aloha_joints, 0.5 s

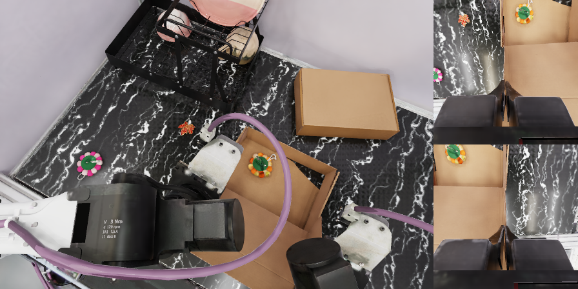R joints 45 69 79 -77 25 39, 194 -182 235, 55 -6 -83, 0 -100 7, 1. L joints -62 92 99 -78 -30 -52, 207 52 241, 58 -1 -82, -7 -100 -4, 1. Camera 146 -20 750, 31 17 -94, 45 -89 -1
[-1.085, 1.613, 1.733, -1.367, -0.526, -0.901, 0.01, 0.784, 1.212, 1.380, -1.352, 0.439, 0.678, 0.01]

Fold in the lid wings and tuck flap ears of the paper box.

[-1.026, 1.727, 1.891, -1.510, -0.322, -0.859, 0.00, 0.656, 1.288, 1.487, -1.475, 0.242, 0.556, 0.00]
